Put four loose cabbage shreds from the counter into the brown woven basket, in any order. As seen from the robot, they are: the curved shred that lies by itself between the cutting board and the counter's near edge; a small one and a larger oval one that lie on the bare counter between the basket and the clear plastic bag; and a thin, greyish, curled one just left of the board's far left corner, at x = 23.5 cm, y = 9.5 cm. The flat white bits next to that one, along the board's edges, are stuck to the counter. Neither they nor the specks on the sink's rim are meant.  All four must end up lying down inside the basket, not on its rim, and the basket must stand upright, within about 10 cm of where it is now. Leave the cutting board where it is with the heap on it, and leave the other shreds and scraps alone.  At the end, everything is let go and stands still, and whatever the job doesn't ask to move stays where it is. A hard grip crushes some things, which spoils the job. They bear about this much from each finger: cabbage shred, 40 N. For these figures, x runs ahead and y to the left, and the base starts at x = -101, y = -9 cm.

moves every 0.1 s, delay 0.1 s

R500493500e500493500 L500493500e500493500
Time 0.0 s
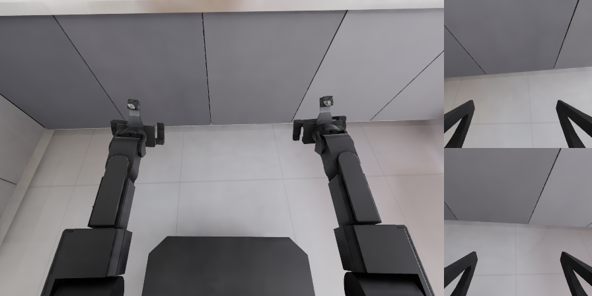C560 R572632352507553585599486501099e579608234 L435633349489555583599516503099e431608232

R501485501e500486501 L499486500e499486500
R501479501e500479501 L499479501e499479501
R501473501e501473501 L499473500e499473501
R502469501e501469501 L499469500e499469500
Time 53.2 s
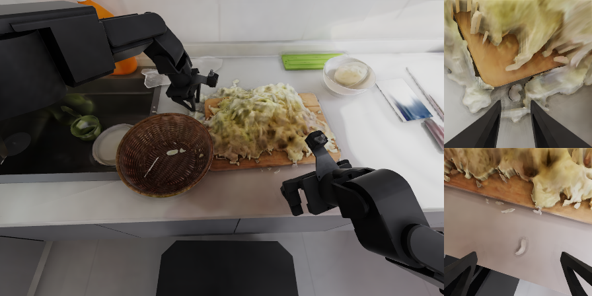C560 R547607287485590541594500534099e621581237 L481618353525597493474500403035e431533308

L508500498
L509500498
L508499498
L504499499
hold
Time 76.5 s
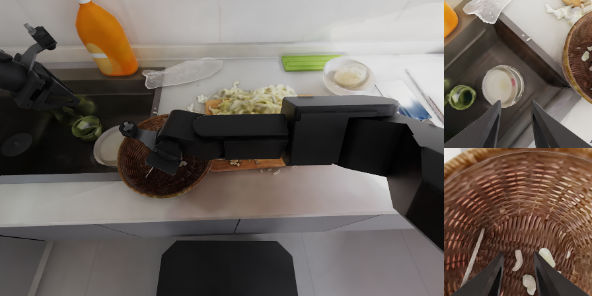C560 R461615305459591510526501597035e559561304 L414585331535587536571500430036e369516247

R519468499501502504500
R527457498502503505500
R535451502503504507500
R534451498503503509500
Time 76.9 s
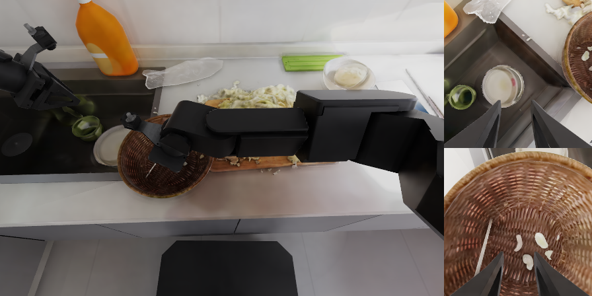C560 R467604304456589513529501596035e565559305 L414585331535587536571500430036e369516247

R531463493503503509500
R527475491503503508500
R522484492503503506500
R518487493502503505500
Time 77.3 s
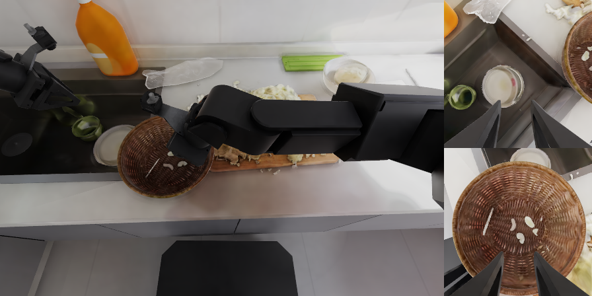C560 R477592303449584518533500594035e578557304 L414585331535587536571500430036e369516247

R516491493501502504500
R512492496500502503500
R511493498500502503500
R510494498501502503500
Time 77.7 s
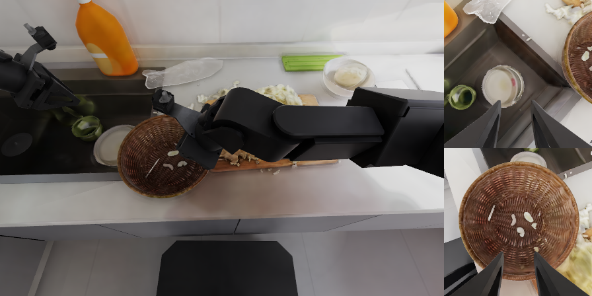C560 R481589301446582520535500594035e583557302 L414585331535587536571500430036e369516247

R513495497501502503500
R513495497501502503500
R512494497501502503500
R510494498501502503500
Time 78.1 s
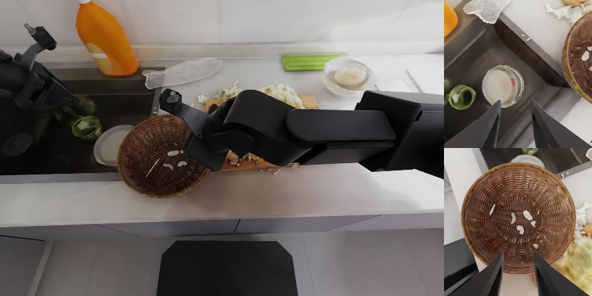C560 R484588300444580522536500593035e586558301 L414585331535587536571500430036e369516247

R508496499
R507497500
R506497501
R505497500
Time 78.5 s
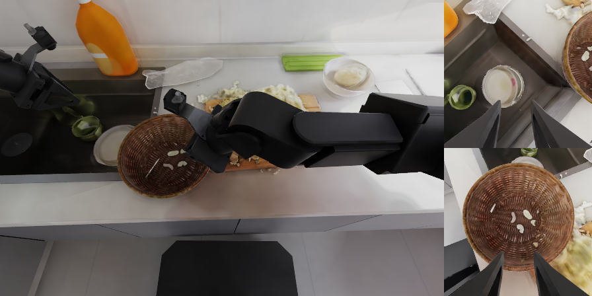C560 R485588300443579522536500593035e588558300 L414585331535587536571500430036e369516247

R505497500
R504498500
R502498500
R501498501
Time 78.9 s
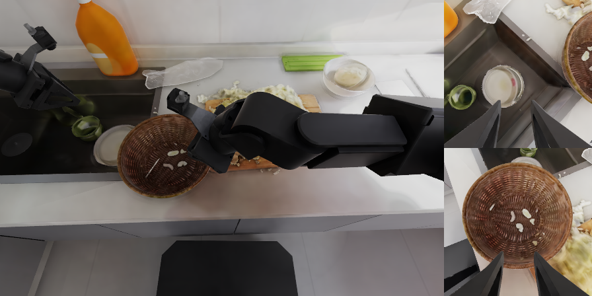C560 R486587300443579523537500593035e589558299 L414585331535587536571500430036e369516247

hold
hold
hold
hold
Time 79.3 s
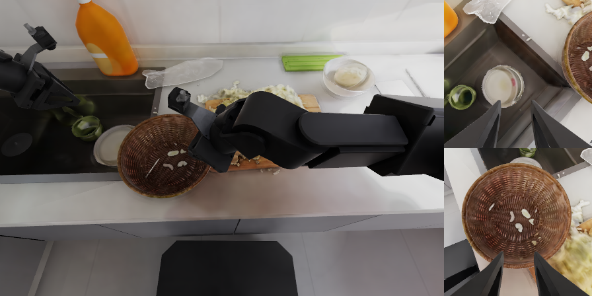C560 R486587300443579523538500593035e589558299 L414585331535587536571500430036e369516247

hold
hold
hold
hold
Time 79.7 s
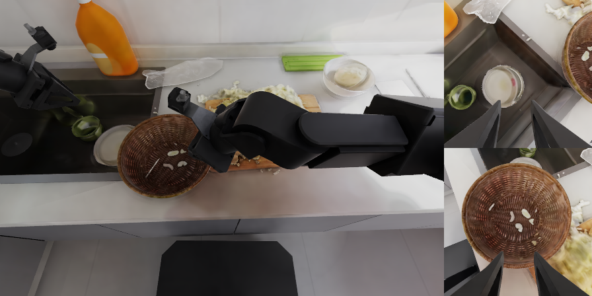C560 R486587300443579523538500593035e589558299 L414585331535587536571500430036e369516247

hold
hold
hold
hold
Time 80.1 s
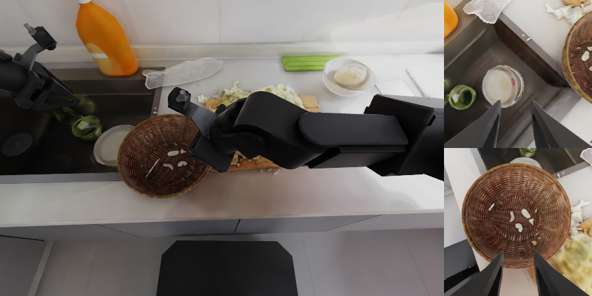C560 R486587300443579523538500593035e589558299 L414585331535587536571500430036e369516247

done
